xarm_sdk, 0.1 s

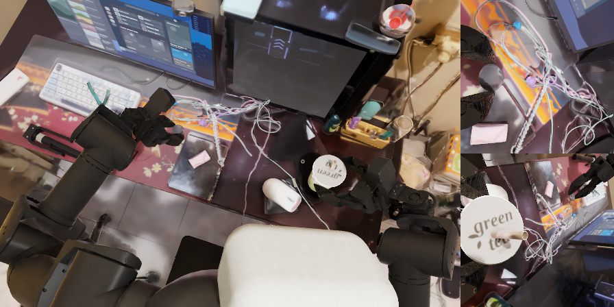R 402 -102 163, 31 69 -66, 91 -42 -1, 80. L 433 338 63, 43 -29 -86, -57 -82 0, 41. Camera 104 65 1052, 30 9 -95, 30 -95 0
right.set_servo_cartesian([402.1, -101.8, 163.2, -179.1, -49.1, 64.3])
right.set_gripper_position(733)
left.set_servo_cartesian([433.2, 338.2, 63.3, -179.9, -31.1, -34.9])
left.set_gripper_position(380)

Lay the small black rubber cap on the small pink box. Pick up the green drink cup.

right.set_servo_cartesian([401.7, -42.3, 168.9, -179.4, -49.7, 67.6])
right.set_gripper_position(683)
left.set_servo_cartesian([389.0, 295.4, 69.0, -180.3, -31.5, -35.0])
left.set_gripper_position(324)
